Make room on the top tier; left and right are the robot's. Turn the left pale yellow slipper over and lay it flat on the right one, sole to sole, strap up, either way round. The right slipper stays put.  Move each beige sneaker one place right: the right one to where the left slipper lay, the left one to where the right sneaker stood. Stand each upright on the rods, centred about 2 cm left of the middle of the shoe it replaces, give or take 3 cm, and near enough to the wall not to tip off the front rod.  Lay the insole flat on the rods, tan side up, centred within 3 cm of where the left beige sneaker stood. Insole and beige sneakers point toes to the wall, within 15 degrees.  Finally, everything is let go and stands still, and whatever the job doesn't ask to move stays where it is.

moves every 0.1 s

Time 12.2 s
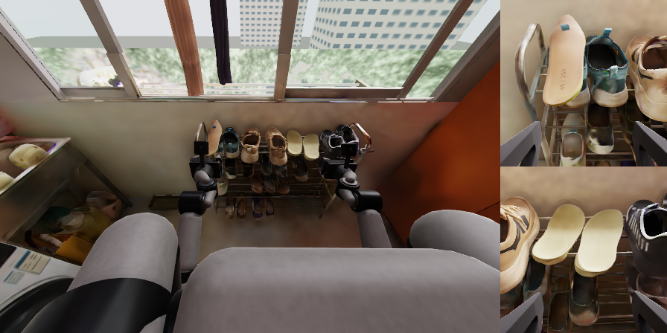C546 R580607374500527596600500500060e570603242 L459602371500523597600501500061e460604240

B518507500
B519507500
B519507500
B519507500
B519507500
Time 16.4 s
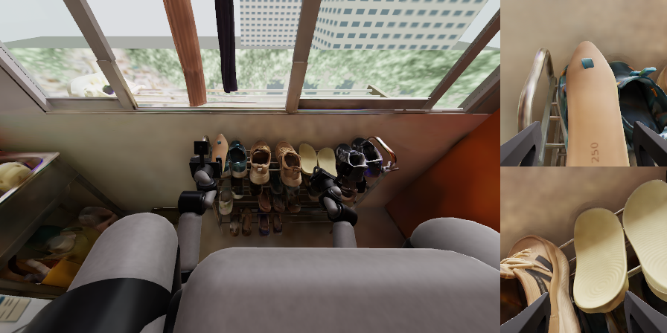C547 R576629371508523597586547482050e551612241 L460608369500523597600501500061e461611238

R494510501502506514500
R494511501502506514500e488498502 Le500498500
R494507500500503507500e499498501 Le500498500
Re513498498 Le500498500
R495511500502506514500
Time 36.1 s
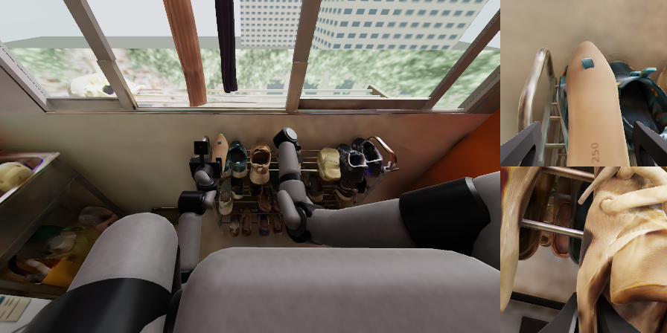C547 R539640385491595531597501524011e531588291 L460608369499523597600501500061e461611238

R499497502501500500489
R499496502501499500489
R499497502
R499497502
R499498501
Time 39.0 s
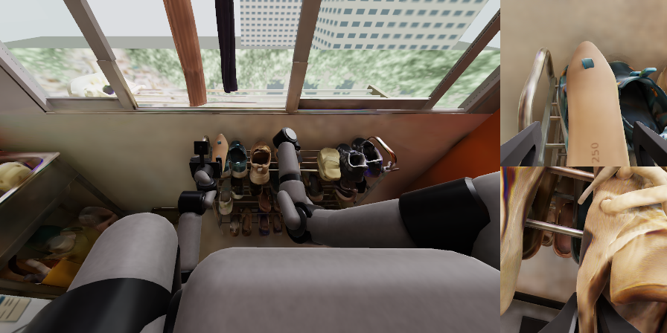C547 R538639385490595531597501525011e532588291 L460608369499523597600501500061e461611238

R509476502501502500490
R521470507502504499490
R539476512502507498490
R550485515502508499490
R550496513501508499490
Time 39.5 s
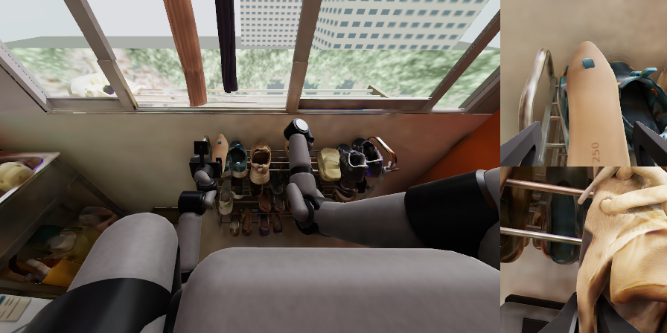C547 R553632388493594532599502516011e537585295 L460608369499523597600501500061e461611238

R543501512501506497490e505485512
R521506509501503499490
R505509507
R497507507
R500504507
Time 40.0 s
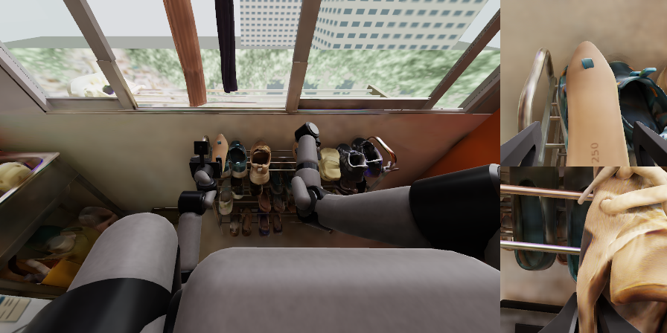C547 R561639390494595532599502513011e538582297 L460608369499523597600501500061e461611238

R503497506
R503494505
R502495503
R502495503
R502494503
R502494503
R502495503
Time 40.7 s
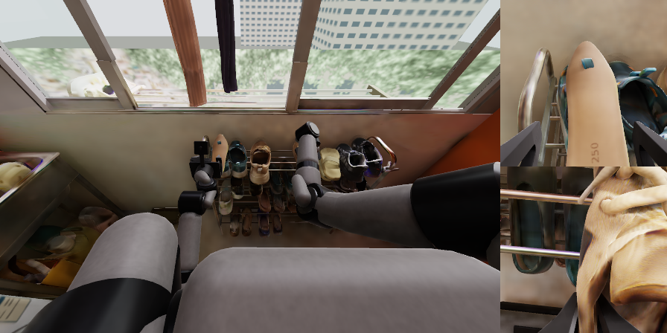C547 R561639391495594532599501512011e538581298 L460608369499523597600501500061e461611238

R501496502
R501497501
R500498500
R500498500
R500498500
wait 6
R500499499500500500522
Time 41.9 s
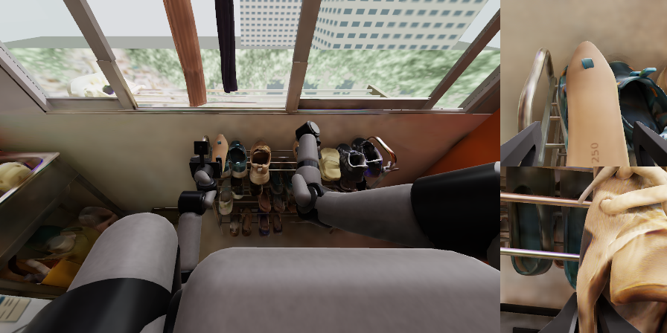C547 R562639391496594533599500512011e538581298 L460608369499523597600501500061e461611238

R500499499500500500522
R499499500500500500519
R497502498
R499501498
R500502498
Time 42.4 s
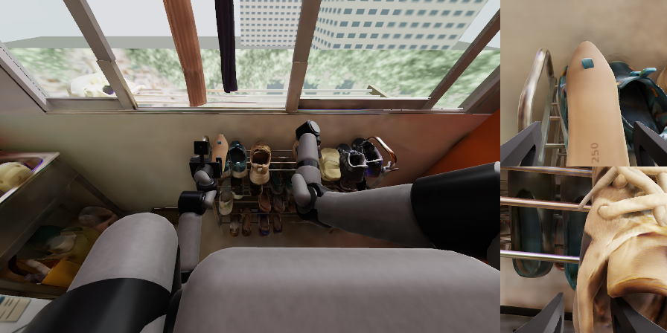C547 R561637392496594534599500512031e538582298 L460608369499523597600501500061e461611238

hold
R500492497501500500500
R501483494504500500500
R501468490507500502500
R504463486509501502500
R496469486508503502500
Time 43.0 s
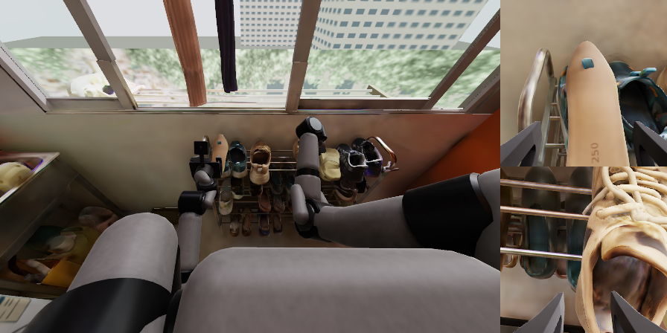C547 R561624389496589545599498512031e536588292 L460608369500523597600501500061e461611238

R486477487506504502500
R465490492504507502500
R452496496504510502500
R443501497503511502505
R444502496503512503505
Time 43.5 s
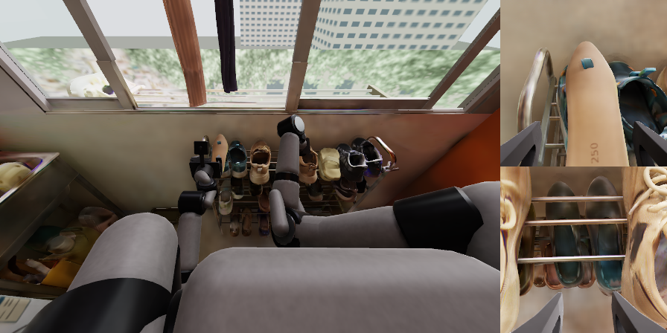C547 R542620387504585552600497497034e522588286 L460608369499523597600501500061e461611238

R450503496502511503505
R453503498502509502500
R463508496500506500500
R465510497500503500500
R482506499
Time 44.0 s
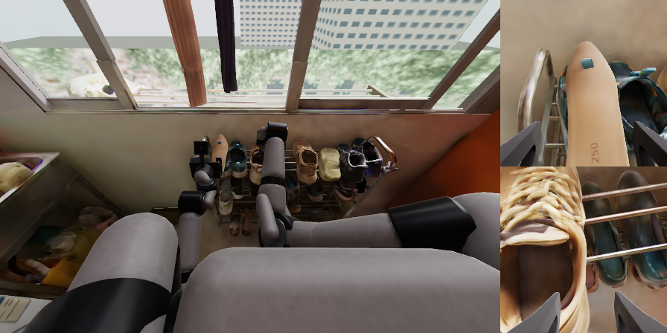C547 R521622386508584554599499486036e516586283 L460608369499523597600501500061e461611238

R493501499
R502499500
R502498501
R502498501
R502498501
R501498501
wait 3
R501506503496500501500
R502513506492500502500
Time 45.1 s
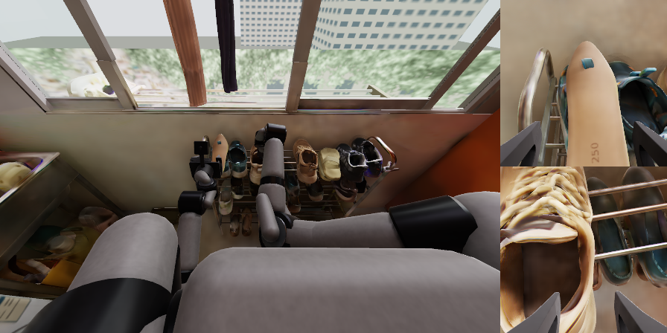C547 R521626386507586551599500485036e517585285 L460608369499523597600501500061e461611238

R502521510489500502500
R501523515489500502500
R501520515493500501500
R500513515
R499509511
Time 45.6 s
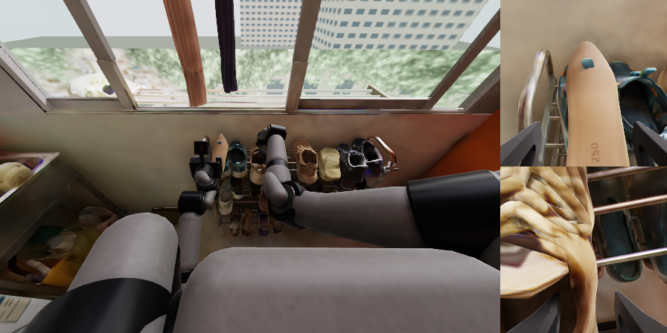C547 R522637392505592540599501485036e521576296 L460608369499523597600501500061e461611238

R500509506
R501505502499500499463
R501501500499500499463
R501497501500500500477
R502499500500501500485
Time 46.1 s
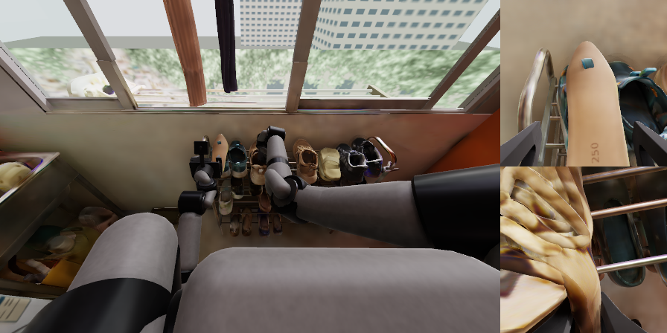C547 R522640393505592539599501485016e523574298 L460608369499523597600501500061e461611238

R501499500500500500485
R501499500500500500485
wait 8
R501491499
R500482498
R511476498
R519472500
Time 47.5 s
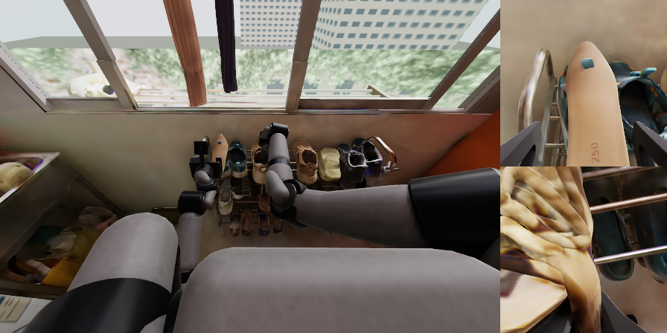C547 R526635392506592539599500485015e523577296 L460608369499523597600501500061e461611238

R539481500502500500490
R555494497
R559502496
R554502497500501499490
R530503502
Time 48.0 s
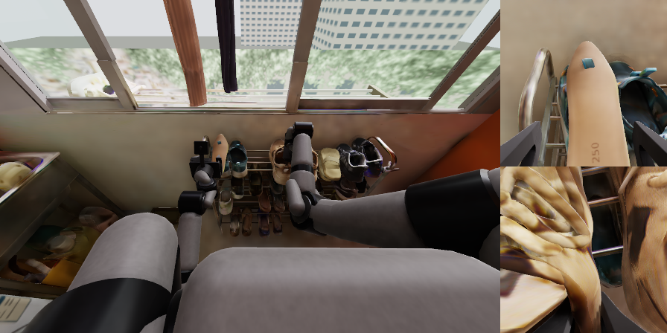C547 R551635390509592538598498483015e535584295 L460608369500523597600501500061e461611238

R511508504
R497511504
R495508504e505498502
R497502504e505498502
R498496504
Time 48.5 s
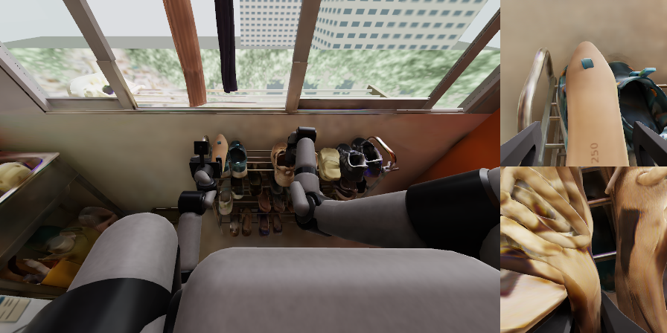C547 R552640390507592539599500483015e537585295 L460608369499523597600501500061e461611238

R498496502
R499496502
R499497502
R499497502
R499496502
R499496501
R499497501
R499497501
R499497501
R499498501
R499498500
R499497500
R500498500
R500498500
R500498500
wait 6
R500499500500500500518 L500503493501501493500
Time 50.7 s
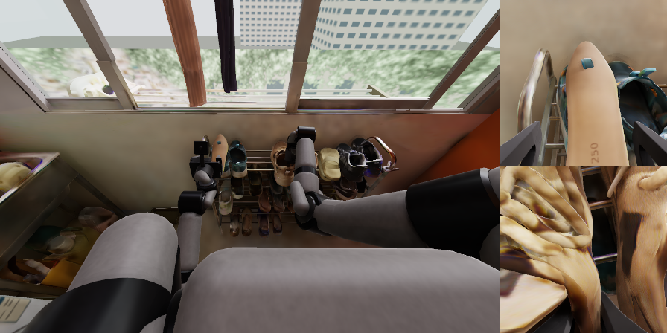C547 R552640391507592539599500483016e537585295 L461608369500523597600499500061e462611237

R500499500500500500518 L501506486501501487500
R499489496502500500516 L501514474501502478491
R498481492505500499500 L503516467502503471491
R499469485508500499500 L501518468501503468490
R501467478510500498500 L502518473501503467500e522495476
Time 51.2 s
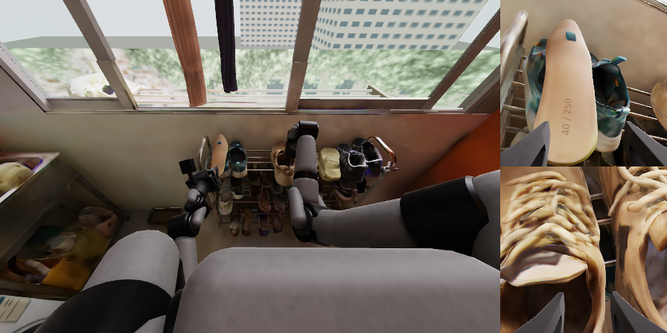C547 R550628391508587549599500484031e536589291 L461615358513518598592462495049e472611226

R517473475511499498505 L501513481502503469495e515496485
R529482474510497499505 L502513485502503471500
R549494471509496499509 L502516487501503471500
R554498471509493498507 L503515488501503469500
R561499471510493498510 L501512491501502475500
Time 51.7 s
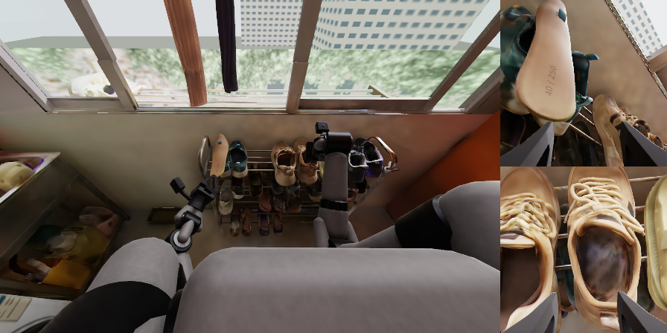C547 R564614380505574568600502491040e550603275 L462620351524503597560421488045e480610222

R563498473510493497507 L501509492501502481500e503498499
R548498478508494498507 L501504496500501491500e497498498
R534500483505495499500 L501503497
R515501491502497500500 L500501499
R507503495
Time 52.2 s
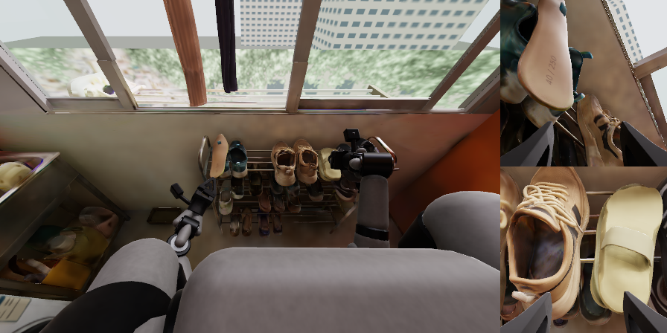C547 R586613371501564577600500499048e566607261 L462622349526498597546412486045e481610222

R501502498
hold
R501502499
R501502499
R501502499
hold
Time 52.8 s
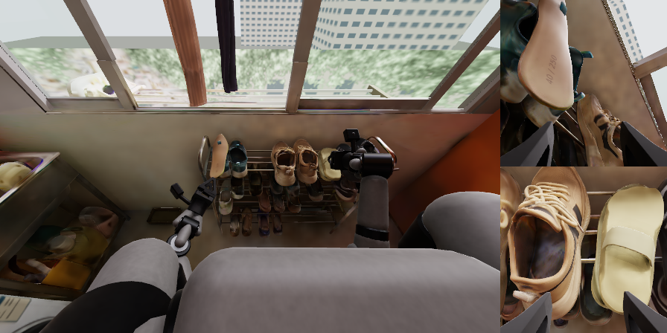C547 R585613371500564577600500500048e566608260 L462622349526498597546412486045e481610222

hold
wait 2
L500501502499499492495
L501503504498498485495
Re499499500 L500502504499498489495e503499505
Re499499500 L499496503501499497500e492499499
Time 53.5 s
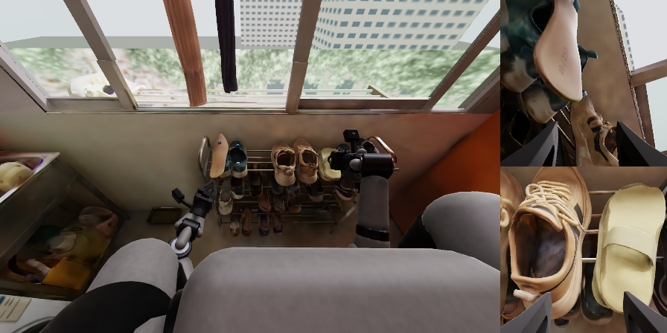C547 R585613371499564577600500501048e566608260 L462625349523498597534406490038e482610223

L499498507499498485500
Re499499500 L501499507499498485500e502500508
Re499499500 L500497506500499494500e495499503
Re499499500 L499494503e486499496
R499498500 L500499507499498485500
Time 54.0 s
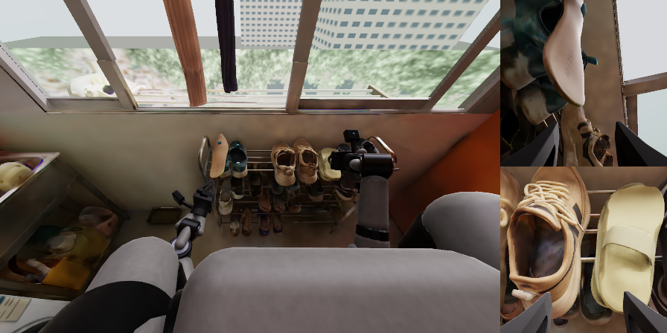C547 R586613371500564577600500500048e566608260 L462626350521497598518402493038e480610224

R499498500e500499500 L501499507499498485500e501500507
Re500499500 L501497506501499494500e494499502
L499498508500497486500
Re500499500 L500497507500498486500e500500506
L502501510498497479500
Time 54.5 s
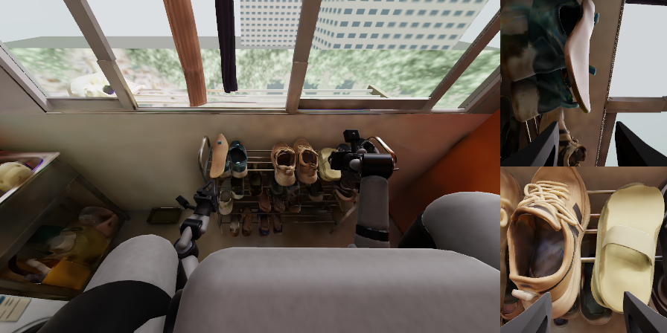C547 R586613371500564577600500500048e566608260 L462629352515495599492400496038e481611226

Re500499500 L500498508499498485500e500500507
Re500499500 L500497506500499494500e493499502
L500496509501498491500
Re500499500 L500496509500498492500e496500505
L502498513499498487500
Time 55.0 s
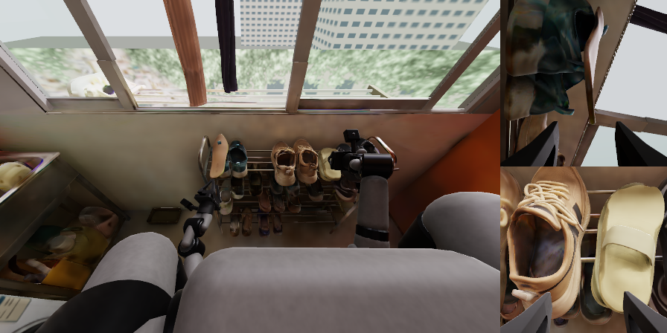C547 R586613371500564577600500500048e566608260 L462631355511495599473404498038e480611228

L500495519500499491500
Re500499500 L500495516501499496500e495500512
L501491518
L501493516
L501492517
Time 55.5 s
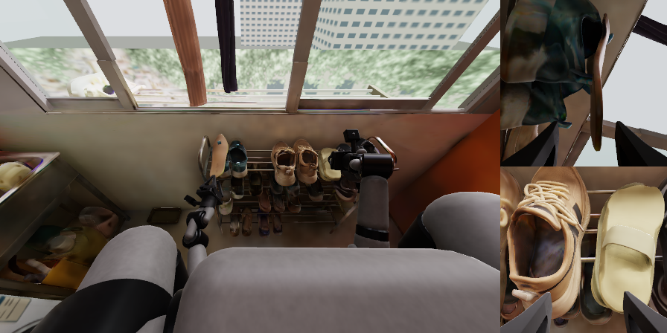C547 R586613371500564577600500500048e566608260 L463632361510496599467406499038e478612233

L501491511502500500463
L500493506501500500463
L500495503501500500477
L500495503
L500495503
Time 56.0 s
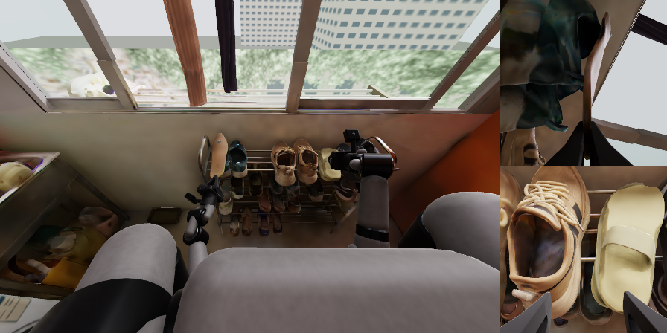C547 R586613371500564577600500500048e566608260 L463631363510495599467406498004e478612235

L500495503
L500495502
L500496502
L500496501
L500497501
L500497500
L500497500
L500497500
L500498500
hold
L500498500
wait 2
L500490499501500500497
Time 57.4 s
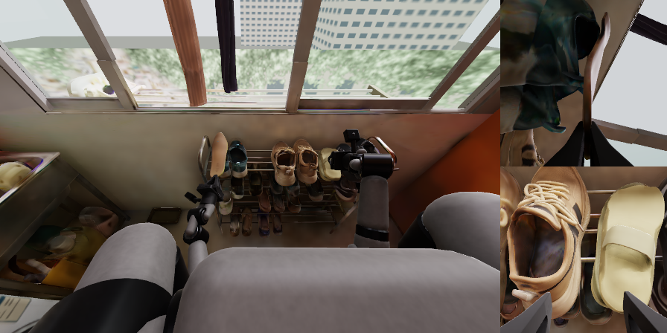C547 R586613371500564577600500500048e566608260 L463630363510494599467406498004e478612235

L500481499502500500497
L502469498504500500497
Re499499500 L502481497e499498493
L503480496502500499497
Re499499500 L502488496e494498492
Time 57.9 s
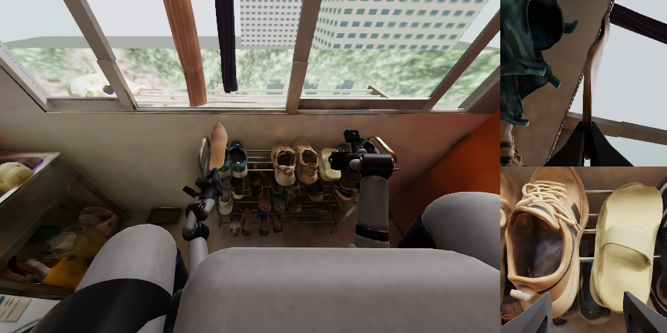C547 R586613371500564577600500500048e566608260 L464619364510488599467406492004e478612234

L521488501501500502497
Re500499500 L519497502e496498495
L530492503500501503497
Re500499500 L514496501500499503497e495498497
L536496505500502504497
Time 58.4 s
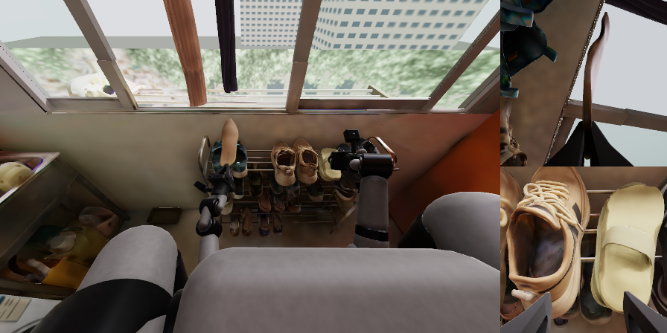C547 R586613371500564577600500500048e566608260 L476616366511488599471405492004e478612233

Re500499500 L520501503499500504497e497498500
Re500499500 L513499501e491498499
L520500505499499503497
Re500499500 L523499505500501503497e495498504
Re500499500 L515498503e490498503
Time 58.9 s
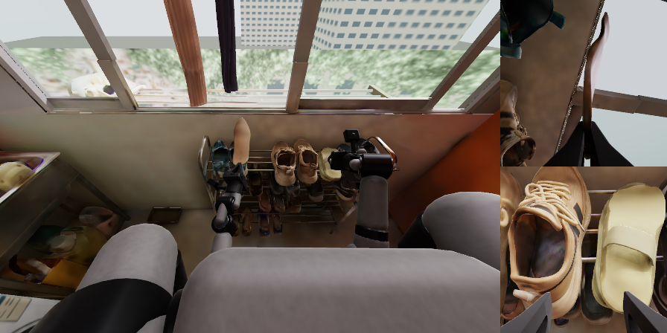C547 R586613371500564577600500500048e566608260 L488615367513489598474404492004e477612233

L517501506499499504497
Re500499500 L523502505499500503497e496498507
Re500499500 L515499502e491498505
L517500507499499504497
Re500499500 L522501505499501504497e497498509
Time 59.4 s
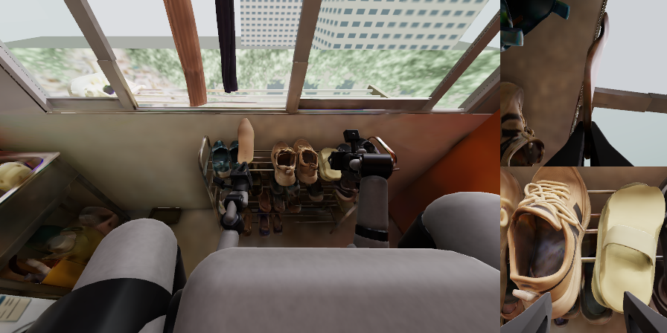C547 R586613371500564577600500500048e566608260 L497616369514490599480402493004e474612237

L532507506498502503497
Re500499500 L510509506498499503497e496498509
L524514505498501503497
L519524506497500503497
Re500499500 L512522504497500502497e500498510
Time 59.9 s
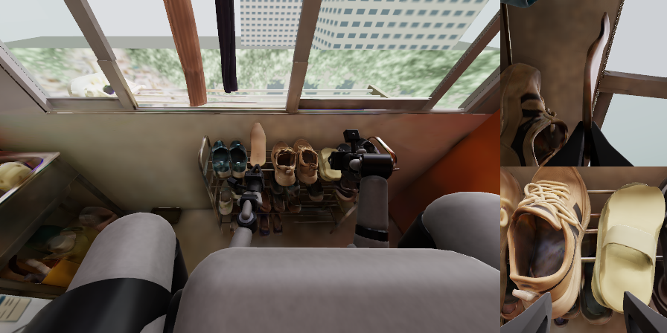C547 R586613371500564577600500500048e566608260 L507624372515495599484401497004e475611242

L506526503497500501497
L505535505497500501497
L504552504494500501497
L501548503494500500497
L500538504496500500497
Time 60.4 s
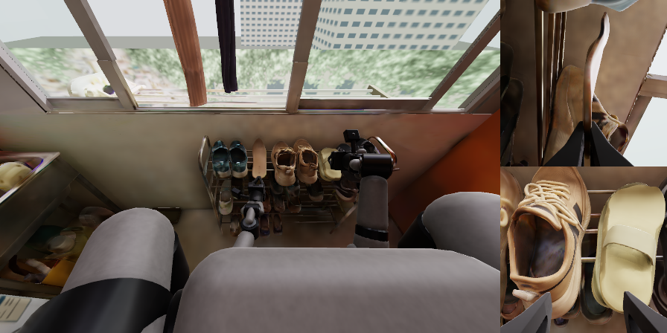C547 R586613371500564577600500500048e566608260 L510645373515502599486401504004e476611247

L501524504
L500519502498500500497
L499514501
L499510501
L499504501
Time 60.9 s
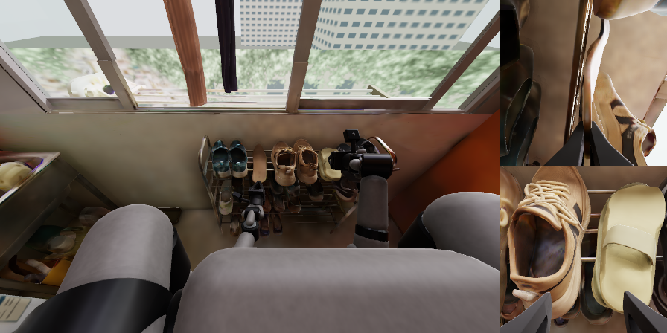C547 R586613371500564577600500500048e566608260 L510653373516504599487401506004e478611251

hold
hold
hold
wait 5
L500501500498500500497
L500504500497500500497
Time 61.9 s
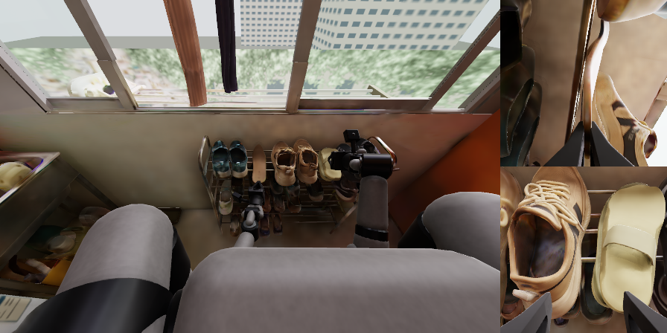C547 R586613371500564577600500500048e566608260 L510653374515505599486401507004e478611251

L500503500497500500531
L500501500498500500531
L500499500499500500524
L500499500500500500506
hold
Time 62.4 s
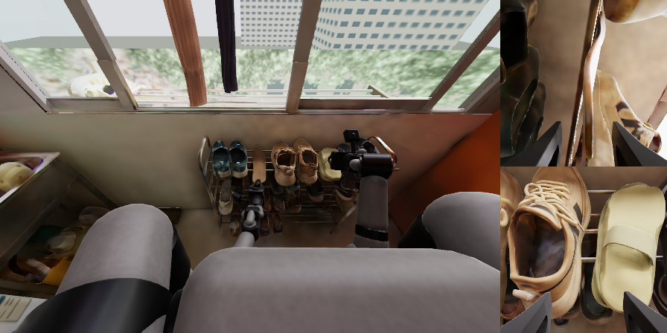C547 R586613371500564577600500500048e566608260 L510654374515506599486401508034e478611251

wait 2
L498499490
L497498480
Re499499500 L498499482e493501483
L498499469
Re499499500 L497495478e488499479
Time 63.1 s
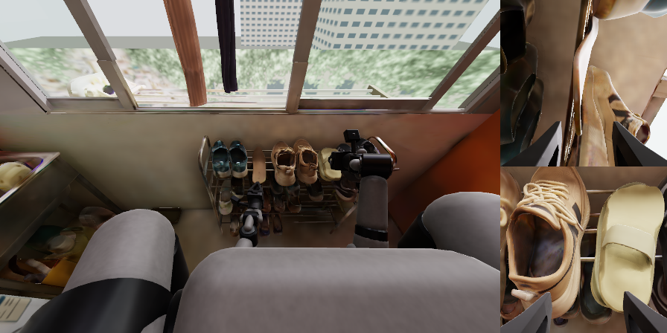C547 R586613371500564577600500500048e565608260 L508651367515505599486401507034e475611244

L495493467
L495488468
L495479469
L499488482
L500496492
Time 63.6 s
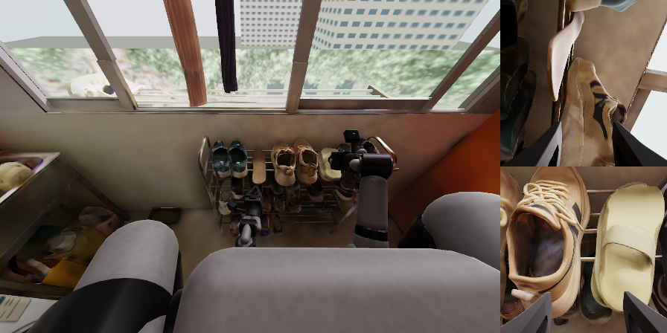C547 R586613371500564577600500500048e565608260 L506645357515505599485401507034e470611232

L500501496
L501500497
L501501497
L501501497
L501500497
L500500498
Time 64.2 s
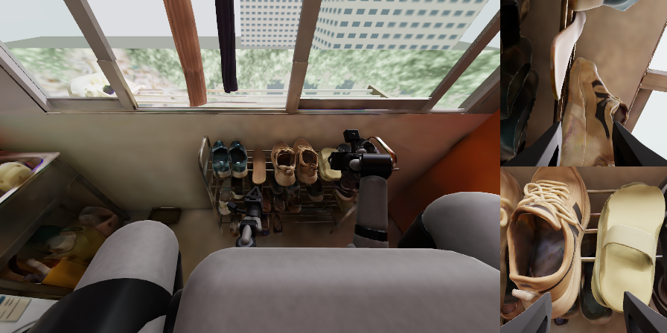C547 R586613371500564577600500500048e565608260 L507645356515506599486401508034e470611232

hold
hold
L500498500
L500498500
hold
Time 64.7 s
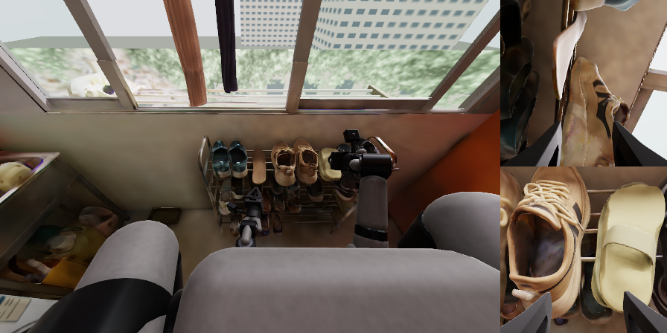C547 R586613371500564577600500500048e565608260 L507645356515506599486401508034e470611232

hold
hold
hold
hold
hold
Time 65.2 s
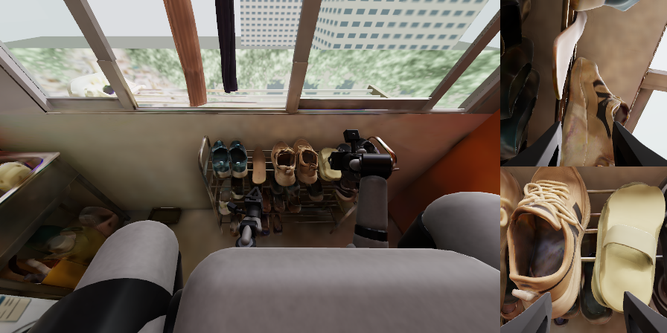C547 R586613371500564577600500500048e565608260 L507645356515506599486401508034e470611232

hold
hold
hold
hold
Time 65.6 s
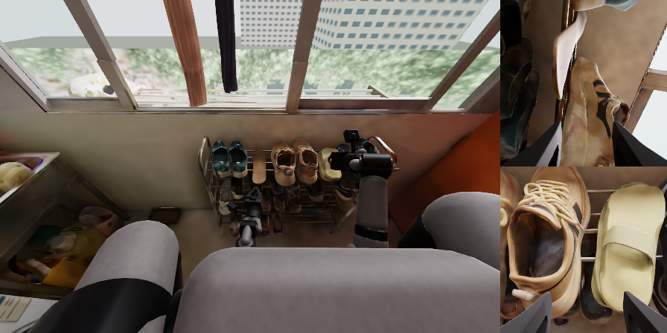C547 R586613371500564577600500500048e565608260 L507646356515506599486401508034e470611232

hold
hold
hold
hold
hold
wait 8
done
